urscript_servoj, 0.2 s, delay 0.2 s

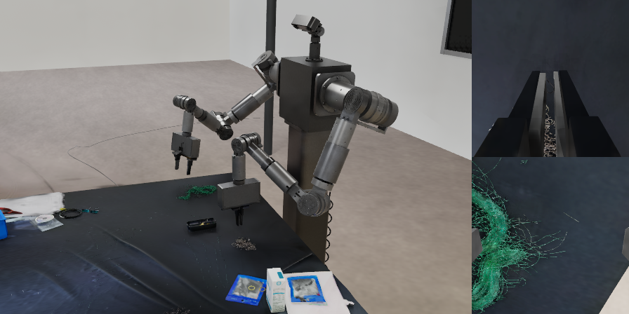R joints 140 -77 -110 -85 30 118 1, 496 -264 90, 17 7 -98, 38 -93 0, 80. L joints -113 -87 143 -110 -23 120 24, 404 225 50, -1 0 -100, -100 -7 1, 4. Camera 946 1677 872, -32 -88 -34, -94 34 0
servoj([2.4472, -1.3492, -1.9115, -1.4884, 0.5174, 2.0609, 0.0093]) # right
rq_move(0) # right
servoj([-1.9705, -1.5191, 2.4897, -1.9165, -0.4100, 2.0986, 0.4153]) # left
rq_move(243) # left

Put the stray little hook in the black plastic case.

servoj([2.4476, -1.3530, -1.9169, -1.4869, 0.5154, 2.0598, 0.0079]) # right
servoj([-2.1760, -1.6434, 2.4682, -1.5087, -0.4483, 1.9280, 0.5547]) # left
rq_move(251) # left
